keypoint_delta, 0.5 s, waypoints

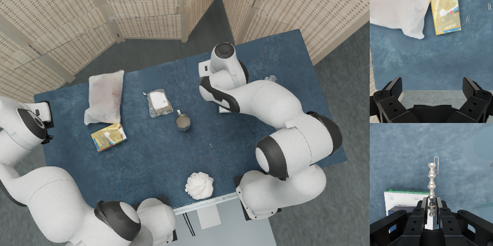R 153 1235 391, 4 100 -5, -8 6 100, 11. L -522 1048 161, 0 100 0, 26 0 -96, 85. Camera 1352, 0 99 16, 100 0 0

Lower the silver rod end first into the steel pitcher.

R635485395491496492492498469
